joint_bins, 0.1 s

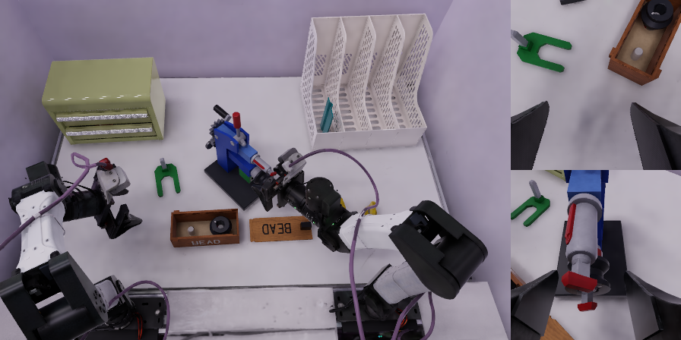R joints 40 84 21 53 -1 0, 298 -48 121, 74 65 -16, 66 -75 0, 73. L joints 27 69 47 -63 58 85, 225 280 136, 42 -74 -53, -87 -49 -1, 86. Camera -165 16 952, 51 -4 -86, -4 -100 2

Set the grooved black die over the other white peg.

128 128 128 128 128 128 218 128 128 128 128 128 128 254
